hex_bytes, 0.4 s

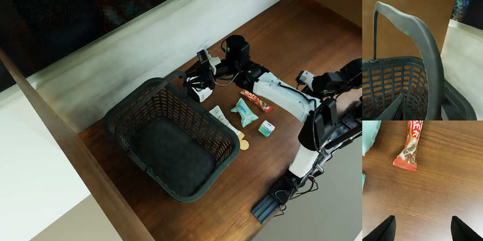R 494 846 536, -35 89 29, 62 -1 78, 48. L 8 634 466, -95 7 -29, -30 -14 94, 30. Camera 1011, -1 89 45, 100 1 0

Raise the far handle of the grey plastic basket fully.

80080080080080080083F7F379E7C47E186E706B29
